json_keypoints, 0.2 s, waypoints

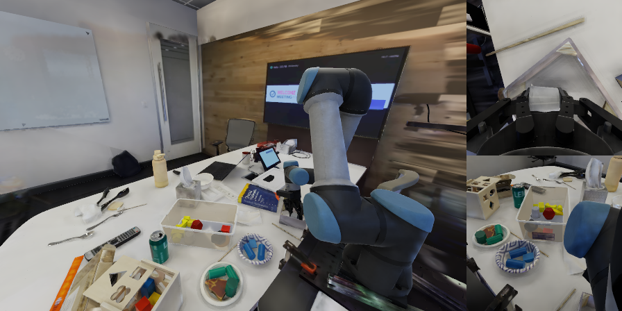R 312 -259 32, -29 11 -95, 92 -26 -31, 42. Camera 75 534 645, 62 -71 -34, -74 -67 3
{"arm": {"points": [346.6, -272.1, 146.1, 283.7, -251.3, 41.4, 340.6, -267.4, 22.4]}}

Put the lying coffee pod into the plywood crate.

{"arm": {"points": [347.4, -271.2, 146.7, 277.9, -248.8, 44.2, 347.6, -268.5, 20.9]}}
